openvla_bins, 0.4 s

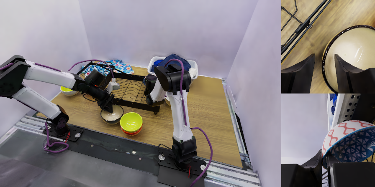R 66 -117 959, 27 -62 74, 12 78 61, 8. L -171 87 846, 65 49 58, 43 40 -81, 39. Camera 652, 0 -76 -65

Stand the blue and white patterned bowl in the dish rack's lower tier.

126 137 128 128 128 128 0 128 128 128 128 128 128 115
